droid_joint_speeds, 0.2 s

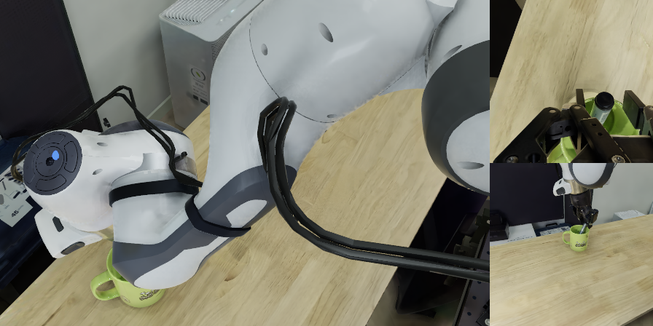R joints 5 41 4 -101 -35 139 -68, 656 45 110, 7 -33 -94, -97 -23 1, 46. Camera 294 363 862, 30 -55 -78, -88 -48 0

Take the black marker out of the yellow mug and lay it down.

[0.00, 0.00, 0.01, 0.00, -0.04, -0.01, 0.04, 0.93]
